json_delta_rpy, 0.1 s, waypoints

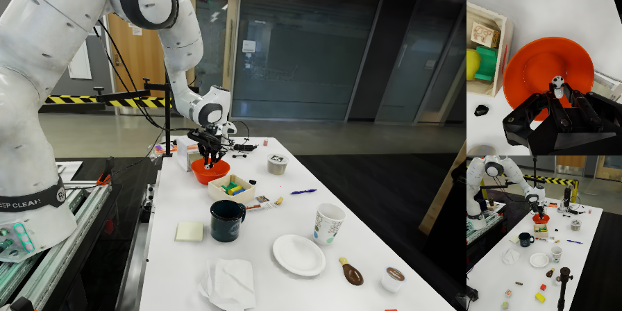R 437 408 73, -7 14 -99, -79 60 14, 23. Camera 355 -509 531, 18 90 -40, 98 -16 9

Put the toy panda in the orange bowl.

{"arm": {"position": {"x": -4.5, "y": -5.4, "z": -37.3}, "rotation": {"roll": -0.4, "pitch": -0.4, "yaw": 0.9}, "grip": 0.00}}
